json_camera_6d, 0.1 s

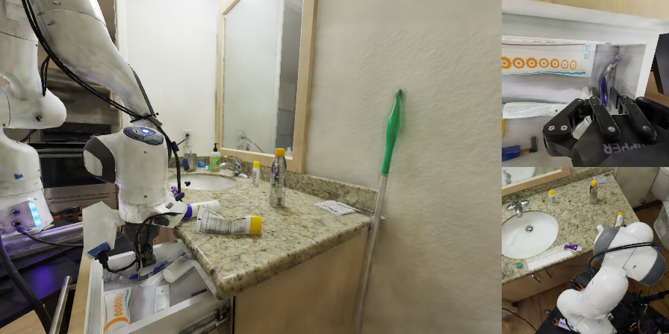R -265 252 494, -20 92 34, -59 -39 71, 24. Camera 229, 4 -99 -15
{"arm": {"position": [-0.265, 0.252, 0.494], "rotation": [-0.784, 0.060, -0.618, -0.588, -0.393, 0.708], "gripper": 0.024}}

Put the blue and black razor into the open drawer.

{"arm": {"position": [-0.266, 0.250, 0.494], "rotation": [-0.788, 0.056, -0.613, -0.582, -0.392, 0.712], "gripper": 0.024}}
